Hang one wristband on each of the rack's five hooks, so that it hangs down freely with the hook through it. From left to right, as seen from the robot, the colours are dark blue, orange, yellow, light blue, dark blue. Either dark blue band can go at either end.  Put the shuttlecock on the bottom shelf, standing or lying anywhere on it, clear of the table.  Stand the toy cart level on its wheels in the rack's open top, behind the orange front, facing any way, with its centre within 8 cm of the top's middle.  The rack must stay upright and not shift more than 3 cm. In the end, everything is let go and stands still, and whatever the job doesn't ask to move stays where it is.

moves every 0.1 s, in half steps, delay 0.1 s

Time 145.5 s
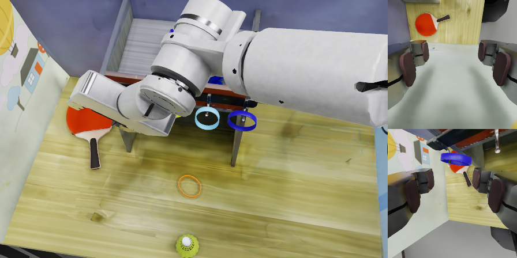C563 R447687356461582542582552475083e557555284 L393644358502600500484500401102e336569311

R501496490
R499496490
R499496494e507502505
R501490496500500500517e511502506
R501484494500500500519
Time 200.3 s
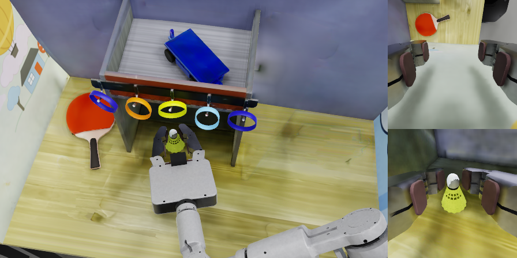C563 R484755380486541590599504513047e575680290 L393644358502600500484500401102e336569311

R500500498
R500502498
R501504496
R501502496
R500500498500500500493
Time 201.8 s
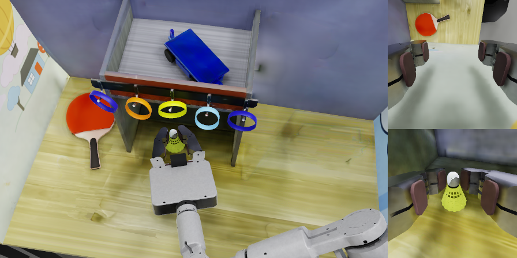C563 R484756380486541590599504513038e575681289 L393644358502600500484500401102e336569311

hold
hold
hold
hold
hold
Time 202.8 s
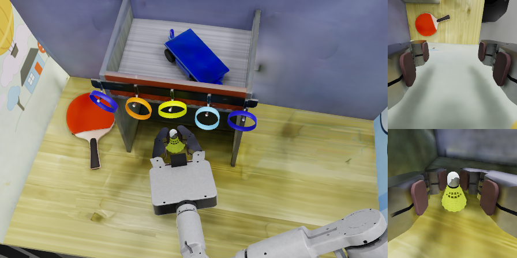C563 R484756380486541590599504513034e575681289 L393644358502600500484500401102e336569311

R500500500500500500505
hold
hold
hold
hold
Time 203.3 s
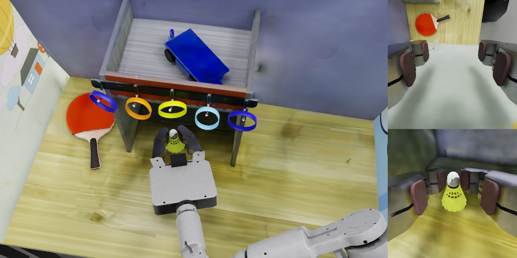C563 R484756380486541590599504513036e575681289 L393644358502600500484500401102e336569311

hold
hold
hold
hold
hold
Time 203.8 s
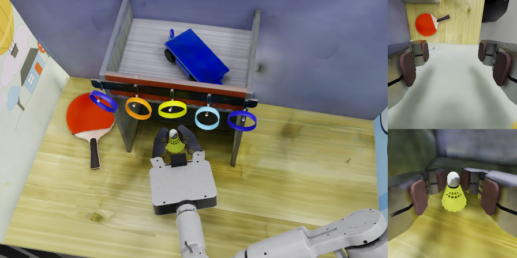C563 R484756380486541590599504513038e575681289 L393644358502600500484500401102e336569311

hold
hold
hold
hold
hold
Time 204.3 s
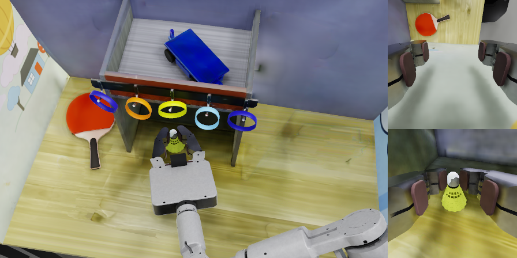C563 R484756380486541590599504513035e575681289 L393644358502600500484500401102e336569311

hold
hold
hold
hold
hold
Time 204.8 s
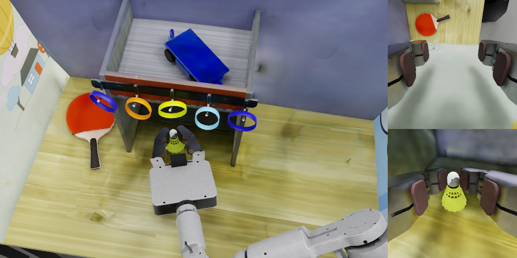C563 R484756380486541590599504513034e575681289 L393644358502600500484500401102e336569311

hold
R500500500500500500496
hold
R500500500500500500507
hold
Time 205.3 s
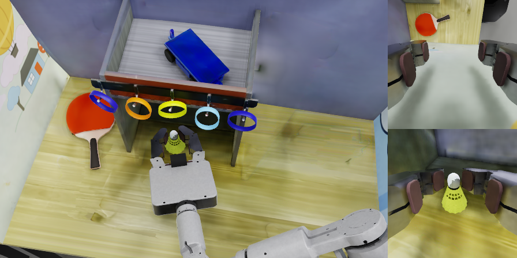C563 R484756380486541590599504513030e575681289 L393644358502600500484500401102e336569311

hold
hold
hold
hold
hold
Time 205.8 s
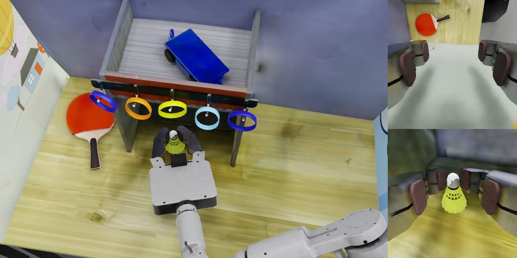C563 R484756380486541590599504513031e575681289 L393644358502600500484500401102e336569311

hold
hold
R500500500500500500496
hold
R500500500500500500505
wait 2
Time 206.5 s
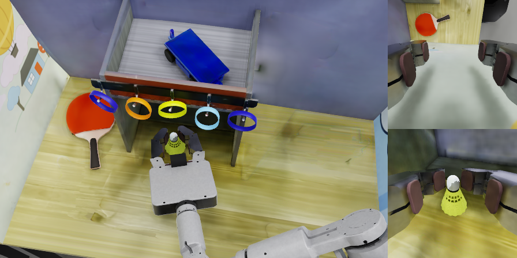C563 R484756380486541590599504513025e575681289 L393644358502600500484500401102e336569311

hold
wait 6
R500496500
R500494500
R500488502
R501482506
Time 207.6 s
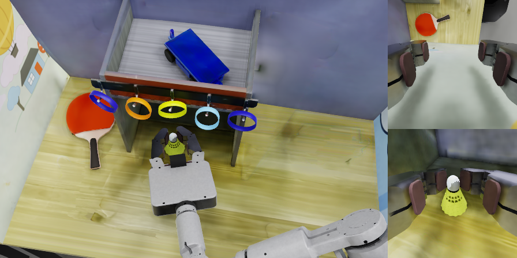C563 R483755379486542590599504514026e576680290 L393644358502600500484500401102e336569311

R501478508
R501478506
R501480506
R501480506
R501488504
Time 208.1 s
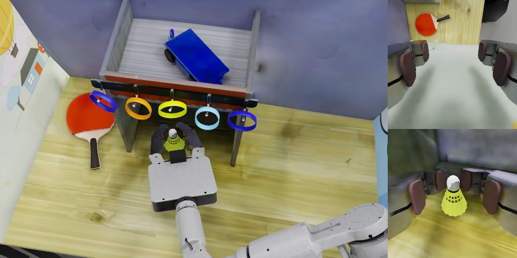C563 R484750380486542590599504514026e577679291 L393644358502600500484500401102e336569311

hold
hold
hold
R502500512
R502500524
R502500528
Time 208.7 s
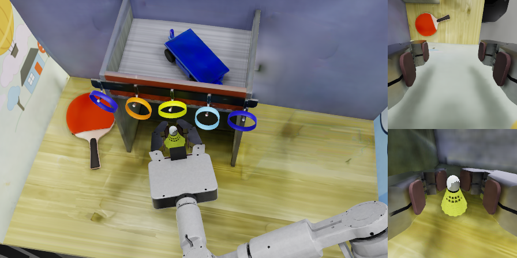C563 R484749383486542590599504514026e577677293 L393644358502600500484500401102e336569311

R502498528
R504498526
R504500526
R502500528
R502498528
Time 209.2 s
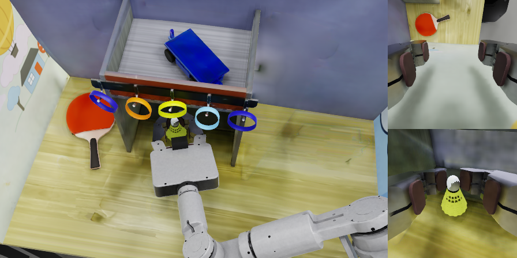C563 R485750389486542590599503514026e577675294 L393644358502600500484500401102e336569311

R504498528e494480513
R504498526e494480515
R502496528
R500498528
R502498528
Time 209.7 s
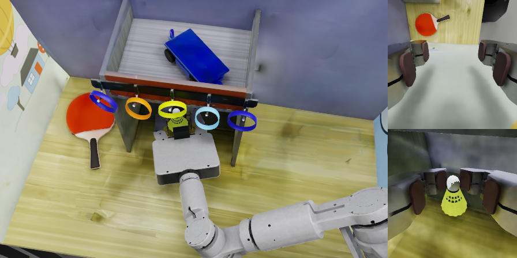C563 R486750397486542590599503514026e577672297 L393644358502600500484500401102e336569311

R502498526
R504500524
R502502524
R502502524e489484510
R502500524e489482510
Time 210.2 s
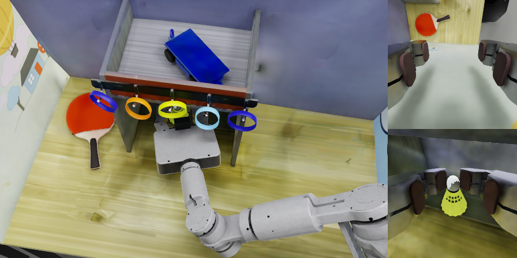C563 R486750404486542590599504513026e576670298 L393644358502600500484500401102e336569311

R502498524
R503500522
R502500512
R501504504
R498508500
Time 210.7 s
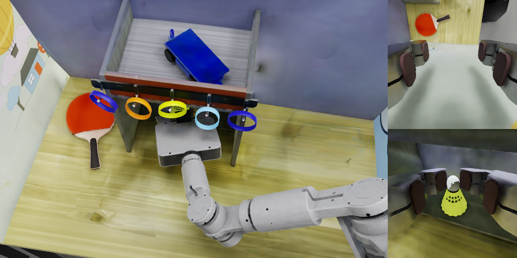C563 R487750408486542590599503513026e575668299 L393644358502600500484500401102e336569311

R500506500500500500506
R500504500500500500506
R500502500500500500511
R498500500500500500511
hold
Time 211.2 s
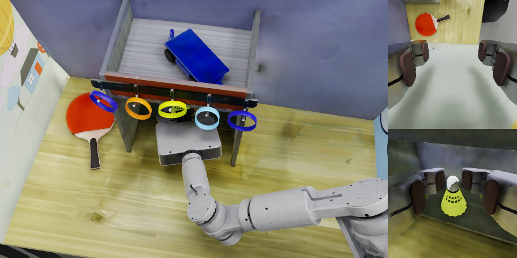C563 R487751409487541590599503513039e575668299 L393644358502600500484500401102e336569311

hold
hold
hold
hold
hold
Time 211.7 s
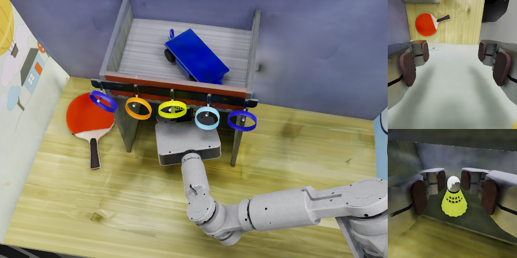C563 R487751409487541590599503513038e575668299 L393644358502600500484500401102e336569311

hold
hold
hold
hold
hold
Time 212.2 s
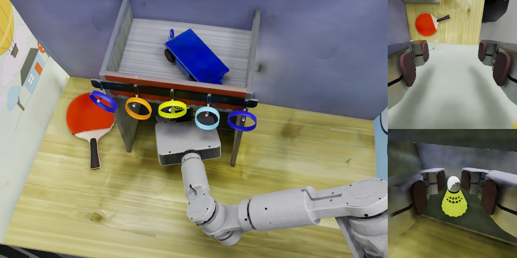C563 R487751409487541590599503513038e575668299 L393644358502600500484500401102e336569311

hold
R500500500500500500505
hold
hold
hold
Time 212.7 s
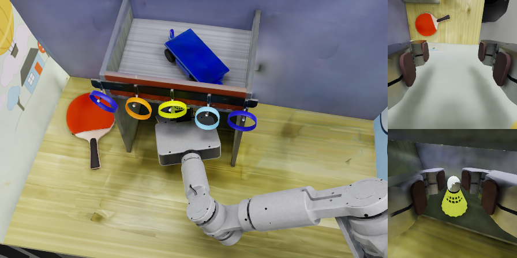C563 R487751409487541590599503513041e575668299 L393644358502600500484500401102e336569311

hold
hold
hold
hold
hold
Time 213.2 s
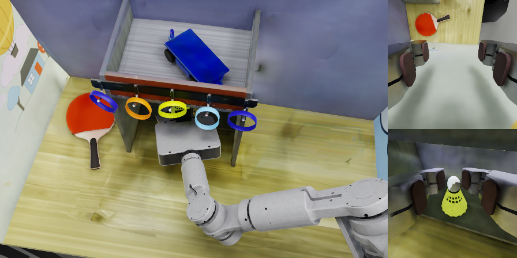C563 R487751409487541590599503513041e575668299 L393644358502600500484500401102e336569311

hold
hold
hold
hold
hold
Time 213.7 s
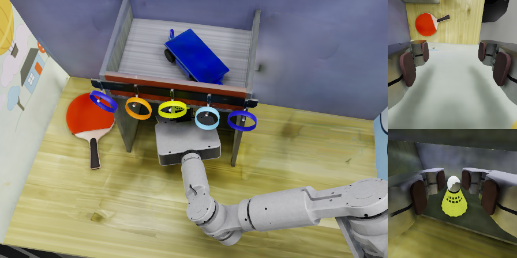C563 R487751409487541590599503513042e575668299 L393644358502600500484500401102e336569311

hold
hold
hold
hold
hold
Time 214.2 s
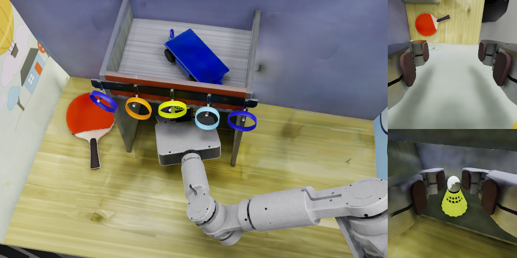C563 R487751409487541590599503513043e575668299 L393644358502600500484500401102e336569311

hold
hold
hold
hold
hold
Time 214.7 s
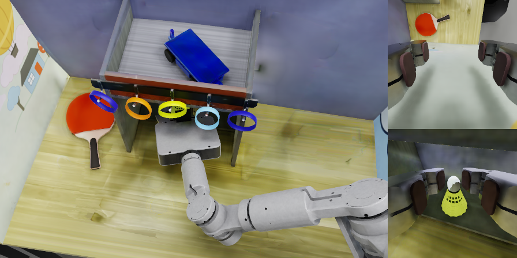C563 R487751409487541590599503513043e575668299 L393644358502600500484500401102e336569311

hold
hold
hold
hold
R502498498500500502520
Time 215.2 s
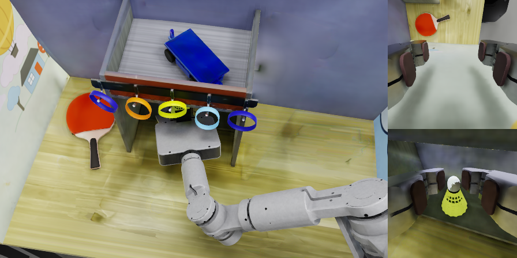C563 R487751409487541590599503513043e575668299 L393644358502600500484500401102e336569311

R501498494500500500519
R502498490500500500540e499494504
R502496488500500500540
R502496488500500500517
R500496488
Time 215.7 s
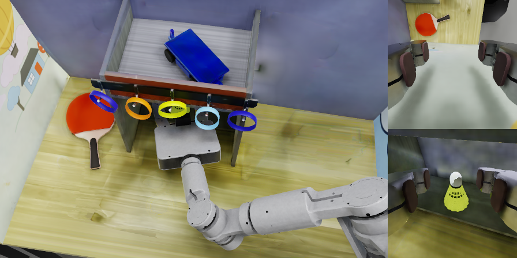C563 R486751406486542590599504513101e575667300 L393644358502600500484500401102e336569311

R501498490
R501498490
R503498491
R501498492
R501498492
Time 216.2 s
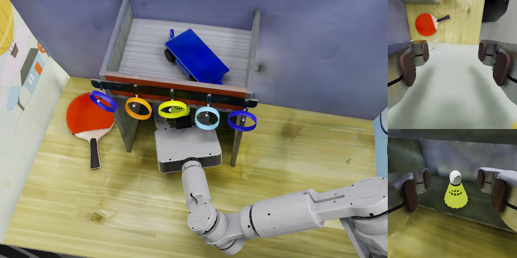C563 R487750403486542590599505513101e576667300 L393644358502600500484500401102e336569311

R501498494
R501500496
R501500496
R501500496
R501500496
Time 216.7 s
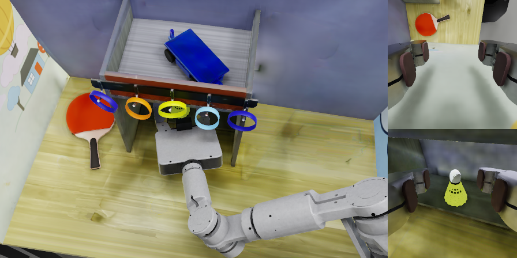C563 R487750402486542590599505513101e577667300 L393644358502600500484500401102e336569311

R501498496
R499498496
R499498496
R501500494
R501500494
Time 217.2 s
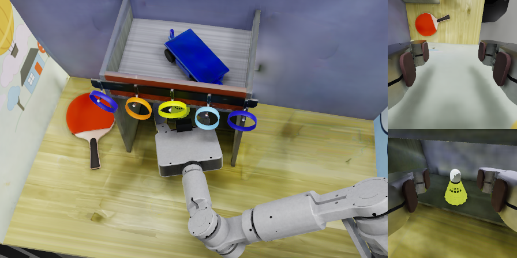C563 R487749401486542590599505513101e577668300 L393644358502600500484500401102e336569311

R501500496
R499498496
R501498496
hold
hold
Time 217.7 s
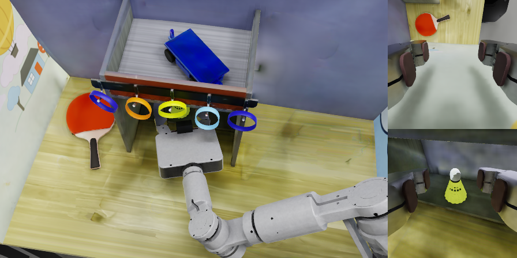C563 R488749400486542590599505513101e577668299 L393644358502600500484500401102e336569311

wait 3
R469506452500492498500e491512491
R412516359500480498500e480532475
R405518340498478500500e476536471
R447510413498488500500e488518486
R489502481
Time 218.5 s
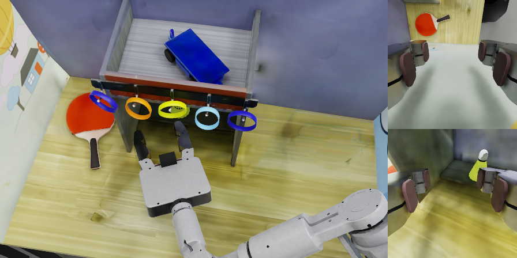C563 R473751375476542587597504525101e574673296 L393644358502600500484500401102e336569311

hold
hold
hold
hold
hold
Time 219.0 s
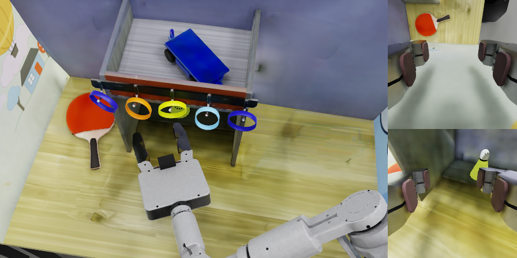C563 R473751376476542588597503525101e574673295 L393644358502600500484500401102e336569311

hold
hold
hold
hold
hold
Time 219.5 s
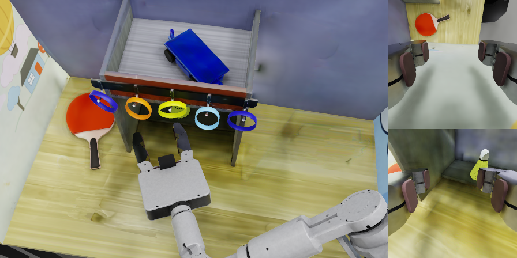C563 R473751376476542588597503525101e574673295 L393644358502600500484500401102e336569311

hold
hold
hold
hold
hold
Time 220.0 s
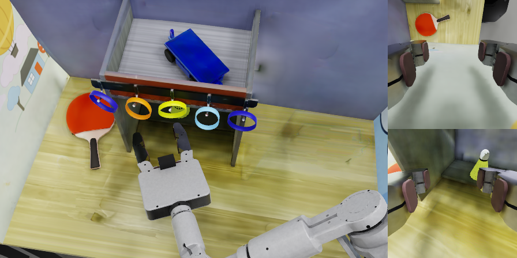C563 R473751376476542588597503525101e574673295 L393644358502600500484500401102e336569311

done
